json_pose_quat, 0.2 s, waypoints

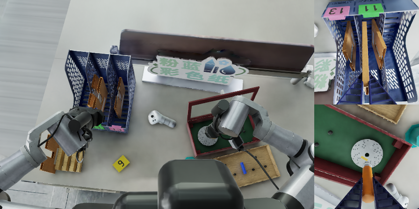R 344 -181 132, 3 2 -100, -61 79 0, 18. L 405 287 248, 48 -7 -87, 17 98 1, 10. Camera 71 49 1255, 33 0 -94, -2 -100 0
{"right": {"position": [0.344, -0.181, 0.132], "rotation": [0.017, -0.321, 0.947, 0.004], "gripper": 0.018}, "left": {"position": [0.405, 0.287, 0.248], "rotation": [0.251, 0.085, 0.964, -0.017], "gripper": 0.010}}

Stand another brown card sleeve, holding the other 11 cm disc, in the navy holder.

{"right": {"position": [0.341, -0.183, 0.109], "rotation": [0.010, -0.320, 0.947, 0.002], "gripper": 0.000}, "left": {"position": [0.432, 0.286, 0.207], "rotation": [0.267, 0.076, 0.960, -0.018], "gripper": 0.000}}
